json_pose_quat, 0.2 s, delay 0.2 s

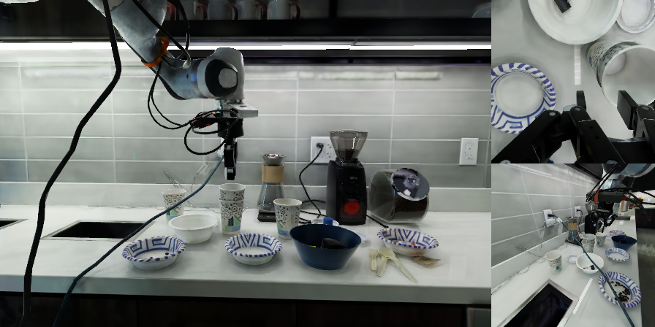R 625 293 204, 9 12 -99, 55 82 14, 38. Camera 255 -408 319, 51 85 -10, 86 -51 1
{"arm": {"position": [0.625, 0.293, 0.204], "rotation": [0.025, 0.292, 0.954, 0.068], "gripper": 0.038}}

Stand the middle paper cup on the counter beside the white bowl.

{"arm": {"position": [0.619, 0.296, 0.206], "rotation": [0.029, 0.285, 0.954, 0.086]}}
